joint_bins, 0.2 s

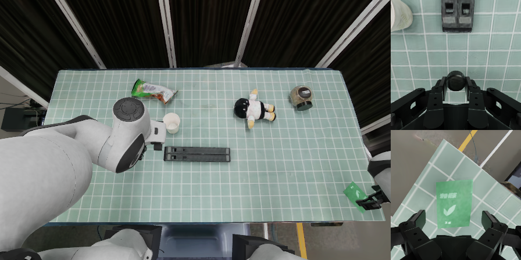R joints -26 14 -24 -147 15 159 31, 270 -602 51, 0 0 -100, -65 76 0, 85. L joints 9 -9 -12 -164 15 155 22, 355 246 101, 1 14 -99, -99 -10 -3, 28. Camera 142 31 859, 37 3 -93, 10 -100 1

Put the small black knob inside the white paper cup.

128 128 128 128 128 128 128 254 126 134 125 139 127 123 125 1
